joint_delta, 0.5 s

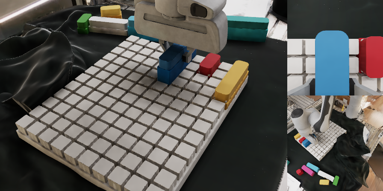R joints 1 31 -8 -122 9 153 32, 563 -85 75, 0 -1 -100, -3 -100 1, 31. Camera 73 -330 425, 62 44 -65, 53 -84 -6

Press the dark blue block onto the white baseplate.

R498504503504501500500469
